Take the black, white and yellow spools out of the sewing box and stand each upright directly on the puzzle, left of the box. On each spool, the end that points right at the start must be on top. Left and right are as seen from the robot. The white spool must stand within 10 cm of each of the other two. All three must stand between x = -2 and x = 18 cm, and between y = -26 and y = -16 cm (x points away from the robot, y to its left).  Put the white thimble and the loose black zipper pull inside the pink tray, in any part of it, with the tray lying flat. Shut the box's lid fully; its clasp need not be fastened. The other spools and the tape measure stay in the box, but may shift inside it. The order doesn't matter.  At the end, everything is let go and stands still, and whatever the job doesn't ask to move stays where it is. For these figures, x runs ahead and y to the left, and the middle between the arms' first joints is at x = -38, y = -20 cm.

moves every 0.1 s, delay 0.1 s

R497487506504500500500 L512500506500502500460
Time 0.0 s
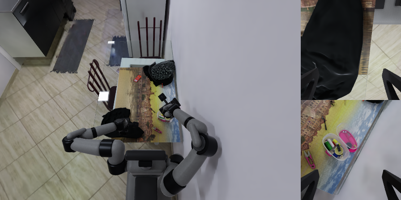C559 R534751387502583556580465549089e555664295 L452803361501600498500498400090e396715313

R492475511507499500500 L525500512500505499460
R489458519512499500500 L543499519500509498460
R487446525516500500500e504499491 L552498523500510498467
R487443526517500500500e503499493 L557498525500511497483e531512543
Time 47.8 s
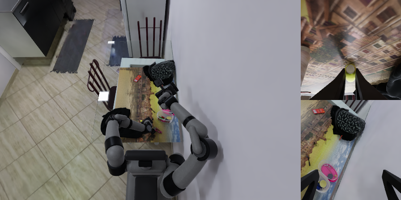C559 R526718402502560580580451535089e553662291 L485835388468587537425501433014e442730347

L502488501492494485500
L501490504490491479500
L498493504489489477500
L498497499488490477500
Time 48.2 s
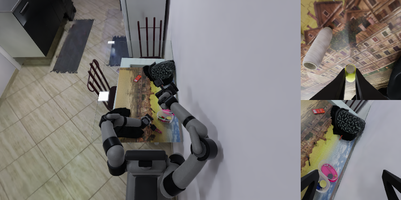C559 R526718402502560580580451535089e553662291 L487829391489597523435510425014e432729345

L500497497487490477500
L502495499488490477500
L502494500488490477500
L503495498488490477500
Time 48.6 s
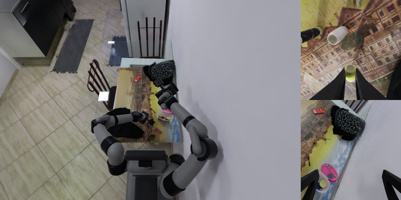C559 R526718402502560580580451535089e553662291 L489827390520598506450515415014e420731339

L503497500488490477500
L503498503488490477500
L504500503488489477500
L506501502487490477500
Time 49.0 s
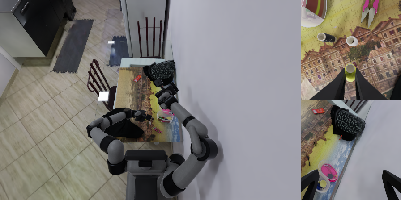C559 R526718402502560580580451535089e553662291 L492824392551586495467514407014e415738335

L507502502487490477500
L507502502487490477500
L509501501488491477500
L508501501488491478500
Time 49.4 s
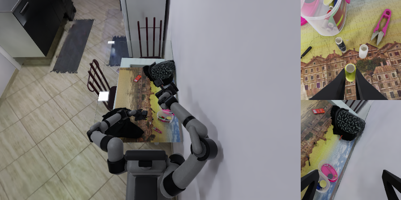C559 R526718402502560580580451535089e553662291 L493824394577564492485506401014e414748332

L509507500492495485500
L507515499496498492500
L506512499499500496500
L505508499
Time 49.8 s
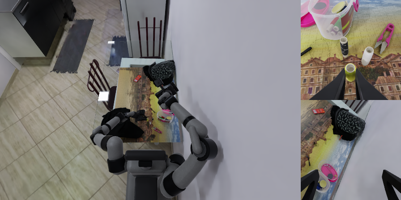C559 R526718402502560580580451535089e553662291 L495828395586551492491500400014e416755331

L503504499500500500519
L501504497499500500519
L500501499499500500512
hold
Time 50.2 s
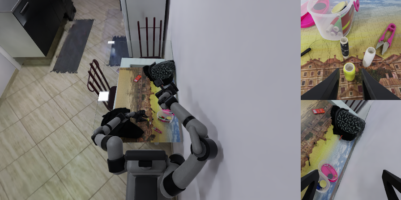C559 R526718402502560580580451535089e553662291 L496829395586551492491500400032e417757331

hold
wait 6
L495490501
L489480501
L489466502501501505500
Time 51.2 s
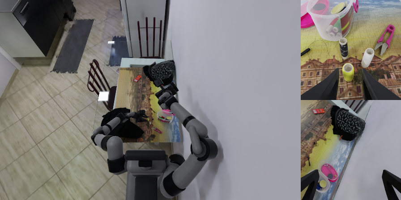C559 R526718402502560580580451535089e553662291 L495826394586550491490499400032e415753331

L489458503501501510500
L508454505502503515495
L522457507502503519495
L542473506502504518492
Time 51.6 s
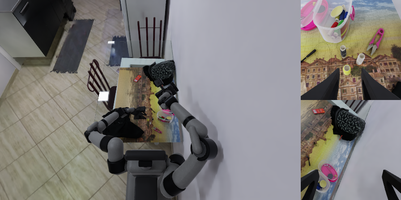C559 R526718402502560580580451535089e553662291 L494811394573568488489494401027e414741334

L557488506503505516492
L563498502502505516492
L562501501501504516492
L562498504501504515493
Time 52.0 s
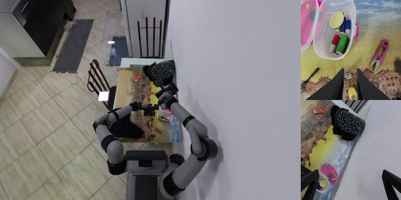C559 R526718402502560580580451535089e553662291 L515811396553584486486492401014e430736345

L563496503501505515494
L559508497501505513495
L554520492501505510495
L538532488500503505500
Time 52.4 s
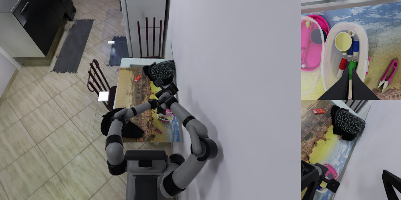C559 R526718402502560580580451535089e553662291 L537813398535593486483491402000e454737351

L526539485
L512531491
L507518495
L506508499
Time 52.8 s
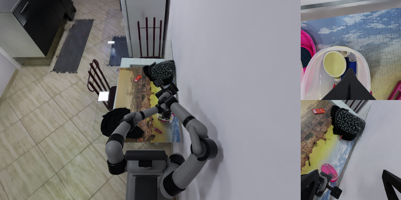C559 R526718402502560580580451535089e553662291 L542826393533593483484488402000e465742350

L508505499
L506503500
L503502500
L502500501
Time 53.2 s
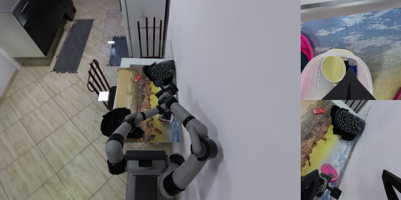C559 R526718402502560580580451535089e553662291 L543828393533593483483488402000e466743349

L503499502
L503499502
L503499501
hold
hold
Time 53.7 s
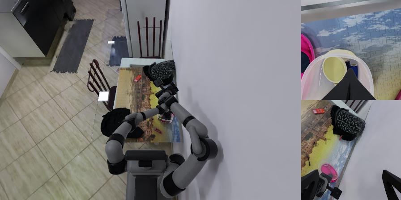C559 R526718402502560580580451535089e553662291 L543827393533593484483489402000e467743349

hold
L503505499
L506510498
L506511497
L504508498
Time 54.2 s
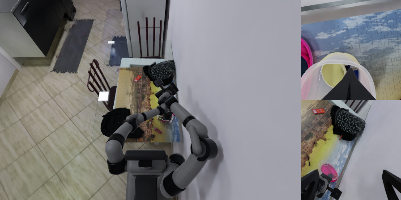C559 R526718402502560580580451535089e553662291 L545831392533593484482490402000e468744348

L502503500502501500500
L501501502503501500500
L500500503503501501500
L499500502503501501500
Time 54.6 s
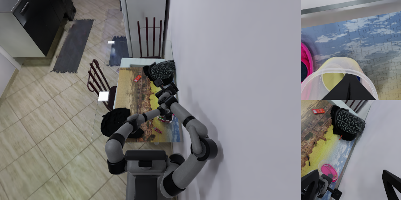C559 R526718402502560580580451535089e553662291 L546831393533594487481492402000e469745348

L497501502503502502500
L497500501503502503500
L496501501502503503500
L496500502502503504500
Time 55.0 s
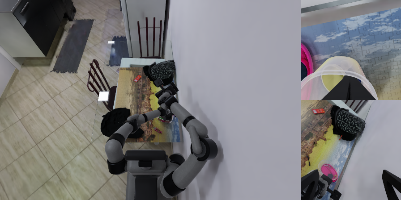C559 R526718402502560580580451535089e553662291 L545832393530595489479495402000e470745348

L496500502502503504500
L497500501502503504500
L496500501502503504500
L496500501501504504500
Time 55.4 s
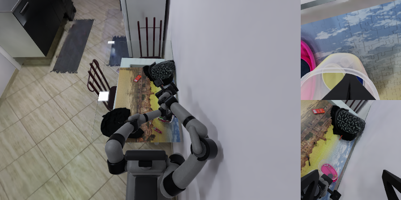C559 R526718402502560580580451535089e553662291 L544832394525596492475498403000e471744348

L494500501501503504500
L492500502502502505500
L490500502502502505500
L490500503502502505500
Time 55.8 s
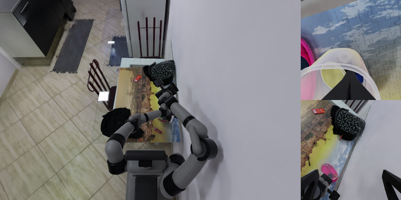C559 R526718402502560580580451535089e553662291 L542833395520598493471499404000e472743348

L490499503502501506500
L488500503502501506500
L490499503502501505500
L489500503502501506500
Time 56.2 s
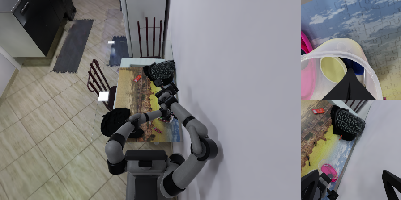C559 R526718402502560580580451535089e553662291 L538833396513599497470501405000e471741348

L492493500501501503500
L497486497
L506477501503500492500
L507475507506498486500
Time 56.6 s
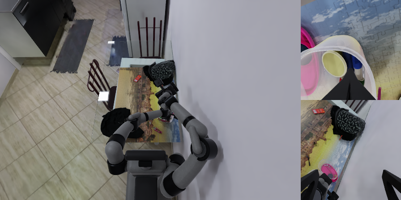C559 R526718402502560580580451535089e553662291 L540827395515599499466504406000e468740349

L508485511507497484500
L509495511506497485500
L508509504502498491500
L506517499
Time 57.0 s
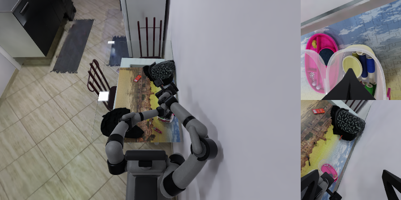C559 R526718402502560580580451535089e553662291 L544824399534594508471518406000e461742349

L502514501
L507506500
L505501500
hold
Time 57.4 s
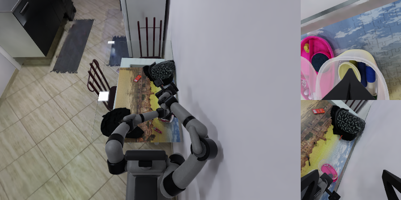C559 R526718402502560580580451535089e553662291 L545828399534594507472518406000e463745349

hold
hold
L501502501500503499500
L504504502500506497500
L504506502500507497500
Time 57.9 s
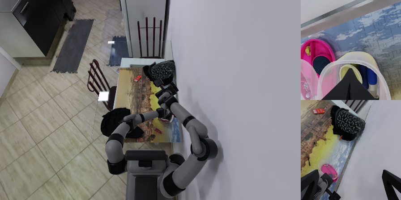C559 R526718402502560580580451535089e553662291 L546829400537593507469520407000e463746348

L505506499499508498500
L506506499499507498500
L506506499499506498500
L505509498499503499500
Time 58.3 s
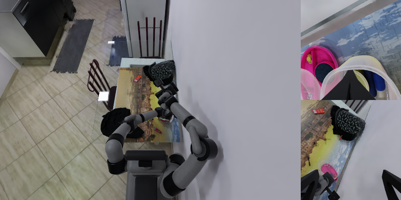C559 R526718402502560580580451535089e553662291 L548831401541591504460521411000e465747348

L505510498
L504505498499499500500
L501502499499498501500
L498502500499496501500
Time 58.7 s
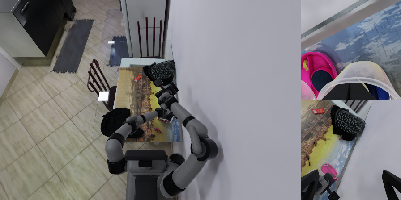C559 R526718402502560580580451535089e553662291 L549834401540592503461520410000e467748347

L499501500500496501500
L499501500500496501500
L500500501500496501500
L499501501499496502500
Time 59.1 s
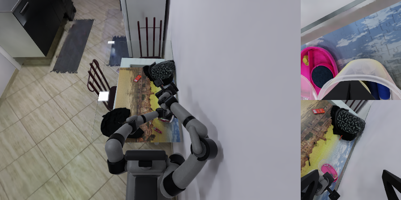C559 R526718402502560580580451535089e553662291 L548834402538592506466520408000e468748347

L500501499499497502500
L499501499499497502500
L497501500499497502500
L498501500499497503500
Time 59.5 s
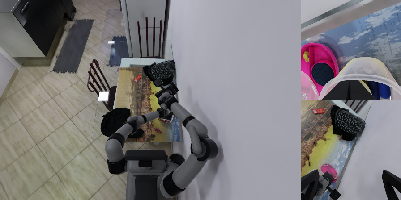C559 R526718402502560580580451535089e553662291 L547834402536593508470519407000e469748347

L498501500499497503500
L498500500499497503500
L496501500499498504500
L496501500499498504500
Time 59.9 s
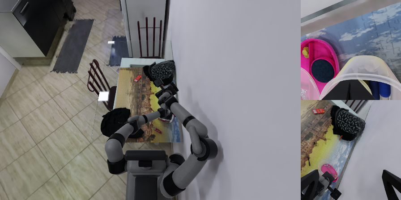C559 R526718402502560580580451535089e553662291 L547834403532594509473518405000e470747347

L495501499499499504500
L495501500499499504500
L494501501499499505500
L494500501499498505500
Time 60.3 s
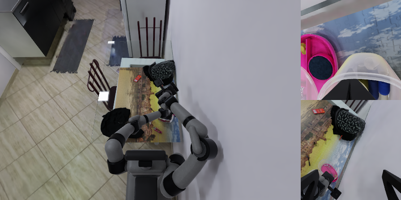C559 R526718402502560580580451535089e553662291 L545835403527596508475516405000e472747347

L496499500499499505500
L496499500500499505500
L495500501500499504500
L496495500
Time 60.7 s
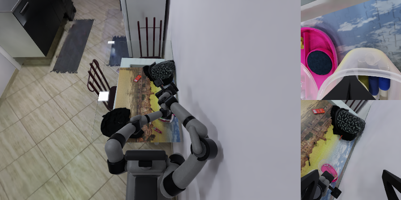C559 R526718402502560580580451535089e553662291 L544835403522597509476514404000e474745347

L497491499
L498482497498500500517
L492479496497499500517
L492478495494498499512
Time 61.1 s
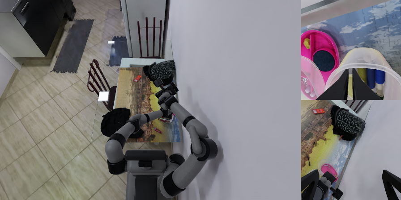C559 R526718402502560580580451535089e553662291 L544828402523597508476513404016e472743348

L495479492491497498500
L498495494494498498500
L500508498
L500514498
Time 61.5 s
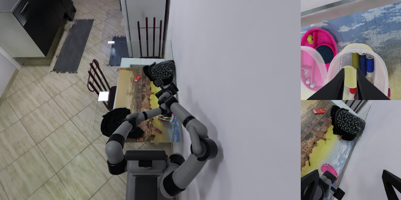C559 R526718402502560580580451535089e553662291 L543825401525597501478507403017e468741349

L501512498
L506507498
L505506498
L502504499
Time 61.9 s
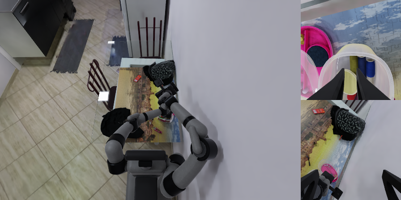C559 R526718402502560580580451535089e553662291 L543829400524597501478506403017e470743348

hold
hold
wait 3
L501506500
L502512499
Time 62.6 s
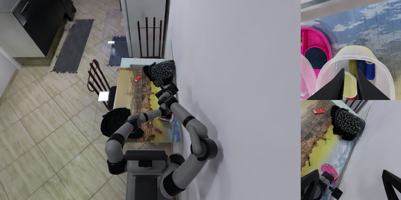C559 R526718402502560580580451535089e553662291 L543830400524597501478507403017e471744348

L503513498
L504510498
L503507500
L501507499
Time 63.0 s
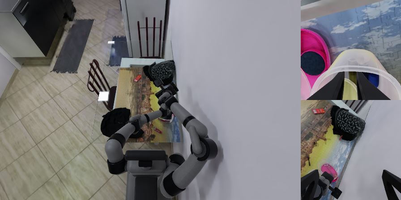C559 R526718402502560580580451535089e553662291 L545834400524597501478507403017e474745347

L499507499499499501495
L499503499499499501495
L500502498499500500495
L499501498
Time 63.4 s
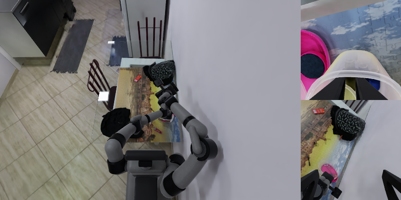C559 R526718402502560580580451535089e553662291 L544835401524597501479507402013e475746347

L500501498
L499501498
L497500500
L494498502
L490499504
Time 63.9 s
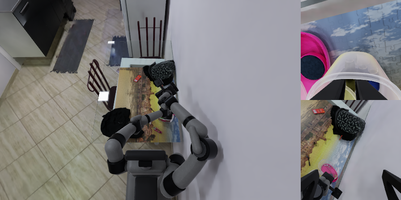C559 R526718402502560580580451535089e553662291 L545835400525597501479506403013e474746347

L487501505
L491500503
L496499501
L498499500500500500507
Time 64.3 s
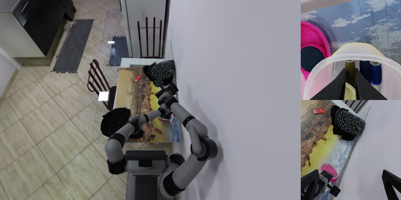C559 R526718402502560580580451535089e553662291 L542835402525597501479507402013e472746347

L499499500500500500507
L499499501500500500505
L498500501
hold
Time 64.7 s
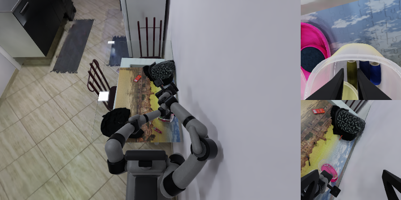C559 R526718402502560580580451535089e553662291 L542835401525597501479507402019e471746347

hold
L498488499499500499509
L497475498499500498509
L498471499495501490505
